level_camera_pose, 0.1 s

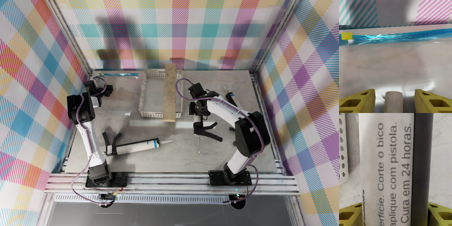R 151 876 531, 1 93 36, 100 0 -4, 49. L -420 964 787, 17 43 89, 98 -3 -17, 38. Camera 980, -1 86 51, 100 1 0
R538719383501593536600500496049 L395741447517543589598497483038

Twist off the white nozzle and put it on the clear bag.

R542729376511595529599492489007 L394735448515541590599499484038
